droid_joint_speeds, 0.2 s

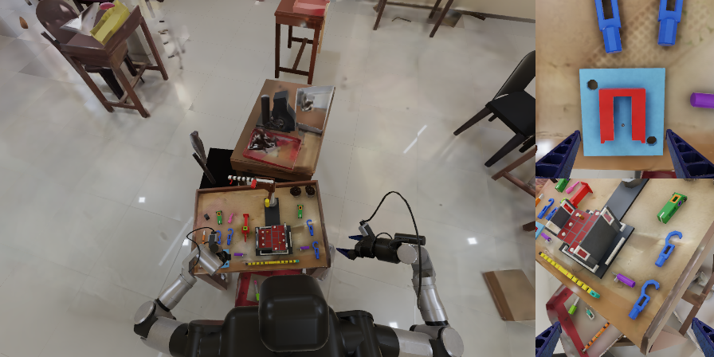R joints 8 -66 -19 -105 -110 70 -121, 341 -313 227, 41 66 -63, 57 -72 -39, 103. L joints -19 55 -27 -116 41 82 43, 342 275 53, 27 1 -96, 5 -100 0, 71. Camera 51 19 1338, 50 -1 -87, -4 -100 -2

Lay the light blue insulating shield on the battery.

[0.00, 0.00, 0.00, 0.00, 0.00, 0.00, 0.00, 0.00, 0.02, -0.07, -0.04, 0.14, -0.07, -0.11, 0.06, 0.32]
